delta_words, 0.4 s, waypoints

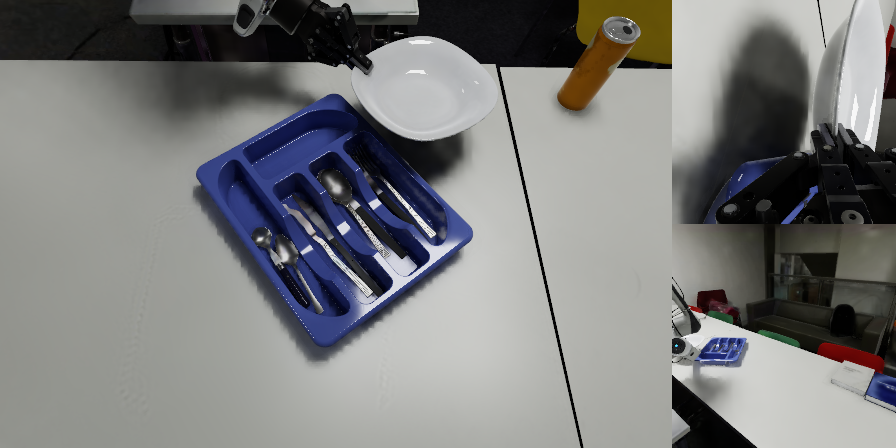R 46 505 539, 77 49 -41, 43 -87 -24, 7. Camera 610, 0 89 45, 100 -1 0

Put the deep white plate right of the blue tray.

R left 171 up 18 away 8 tipaway 1 cw 6 close 6
